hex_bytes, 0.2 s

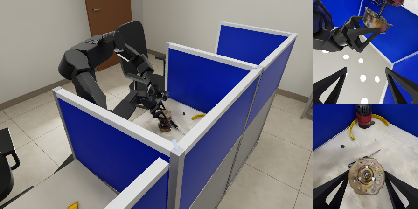R 47 789 1054, 71 70 4, 4 1 -100, 84. L 28 736 1186, 31 -39 -86, 90 41 14, 94. Camera 912, 0 56 83, 100 0 0

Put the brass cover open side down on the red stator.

7C9801834800800800679800800800800800800102
